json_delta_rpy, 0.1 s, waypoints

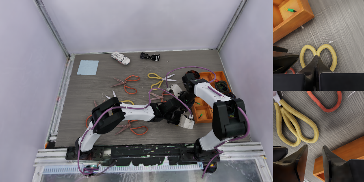R 243 -245 55, 5 22 -97, 79 -61 -10, 25. L 180 -223 57, -2 -78 -63, -87 32 -38, 0. Camera -169 -4 955, 51 3 -86, 2 -100 -3

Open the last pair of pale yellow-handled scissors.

{"right": {"position": {"x": -1.7, "y": 0.0, "z": -1.3}, "rotation": {"roll": -0.1, "pitch": 0.3, "yaw": -0.3}}, "left": {"position": {"x": 0.0, "y": 0.2, "z": -2.5}, "rotation": {"roll": 0.4, "pitch": 0.2, "yaw": -0.1}, "grip": 0.01}}
